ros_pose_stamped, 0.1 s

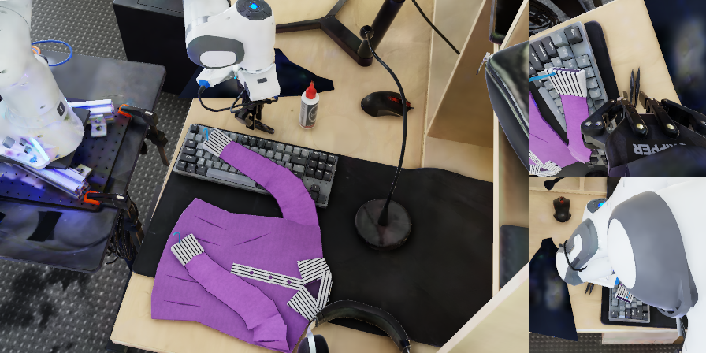R 454 128 27, -1 -1 -100, 33 94 -2, 31. Camera 608 -701 1120, -8 52 -85, 99 16 1
pose: {position: {x: 0.4541, y: 0.1276, z: 0.0269}, orientation: {x: -0.166, y: -0.986, z: 0.007, w: 0.003}}
gripper: {position: 0.0313}

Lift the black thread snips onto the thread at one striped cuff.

pose: {position: {x: 0.4576, y: 0.1313, z: 0.0187}, orientation: {x: -0.165, y: -0.986, z: 0.003, w: -0.001}}
gripper: {position: 0.0309}
